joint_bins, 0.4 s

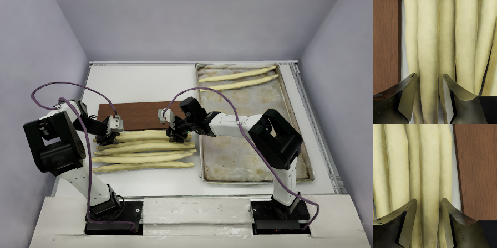R joints 45 117 73 1 -31 -30, 298 106 51, 6 80 -60, 100 -4 5, 38. L joints 22 105 65 -63 42 112, 291 330 47, 10 -68 -72, -99 -11 -3, 38. Camera -109 45 859, 50 -1 -87, -1 -100 1

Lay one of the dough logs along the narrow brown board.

128 131 127 132 128 128 112 128 130 126 132 128 128 113
